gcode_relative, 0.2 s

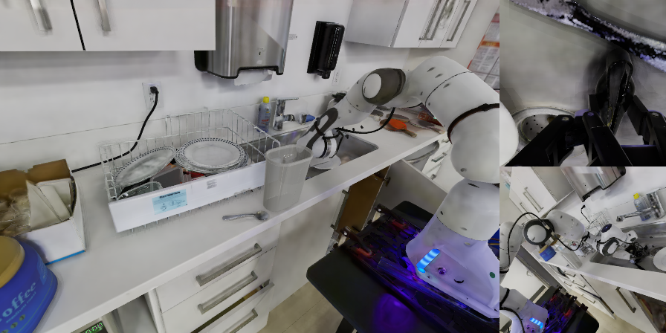R 698 -207 -127, 31 -4 -95, 10 99 0, 32. Camera -17 697 564, 66 -54 -52, -60 -80 7

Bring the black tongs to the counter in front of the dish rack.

G91 G1 X-4.9 Y4.3 Z27.2 A0.1 B0.0 C0.4 S0.0
